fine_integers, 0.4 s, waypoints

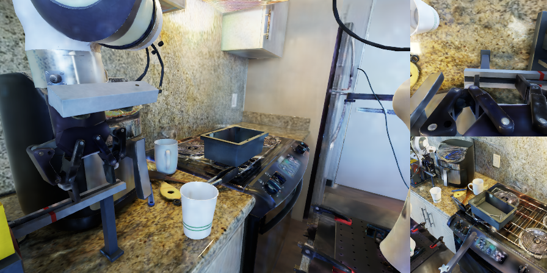R 538 377 138, 0 -7 -100, 0 100 -7, 56. Camera 205 535 319, 53 -81 -25, -83 -55 3
53806,37690,13754,47,-31393,1117,5579

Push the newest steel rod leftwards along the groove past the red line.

53678,40156,13327,-67,-31348,1150,5536
